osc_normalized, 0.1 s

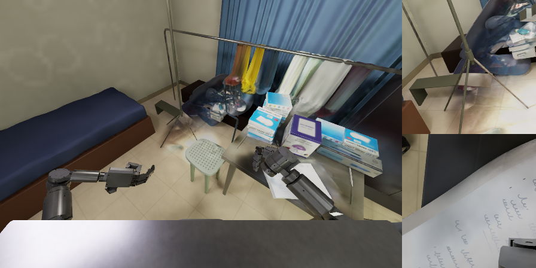R 473 -369 50, -25 17 -95, -37 90 25, 123, tips -60 -28 152, -101 -167 146, -79 -191 142, -6 -90 64. L 447 382 59, 82 31 -47, 32 -95 -7, 129, tips -62 47 147, -95 192 126, -74 219 119, -11 105 32. Base. Camera 57 0 746, 69 0 -72, 0 -100 0

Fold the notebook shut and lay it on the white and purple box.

[-0.071, 0.021, 0.001, 0.000, 0.000, 0.000, -1.00, 0.000, 0.000, 0.000, 0.000, 0.000, 0.000, 0.000, 0.000, 0.000, 0.000, 0.000, 0.000, 0.000, 0.000, 0.000, 0.000, 0.000, 0.000, -1.00, 0.000, 0.000, 0.000, 0.000, 0.000, 0.000, 0.000, 0.000, 0.000, 0.000, 0.000, 0.000, 0.000, 0.000, 0.000]
